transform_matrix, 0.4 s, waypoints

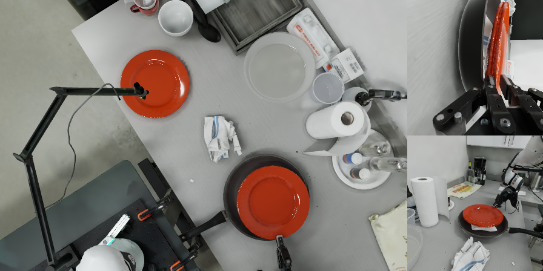R 466 -257 78, 41 86 -30, 18 25 95, 12. Camera 411 138 1473, 3 4 -100, 83 -56 0
matrix: -0.896 0.180 0.406 0.466 0.441 0.247 0.863 -0.257 0.055 0.952 -0.301 0.078; gripper: 0.012

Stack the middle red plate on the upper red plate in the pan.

matrix: -0.896 0.186 0.403 0.464 0.440 0.255 0.861 -0.262 0.058 0.949 -0.310 0.079
